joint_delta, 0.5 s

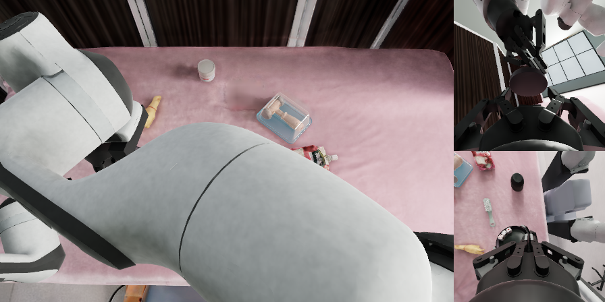R joints 21 21 25 -94 -5 98 102, 423 156 271, -24 -15 -96, -96 18 21, 4. L joints 39 37 -17 -135 -86 72 142, 464 148 228, 28 -85 45, -86 -43 -27, 85. Camera 224 -40 862, 39 1 -92, -3 -100 -2

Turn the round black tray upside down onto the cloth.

R500497500497499501499496 L508467500469485507495499
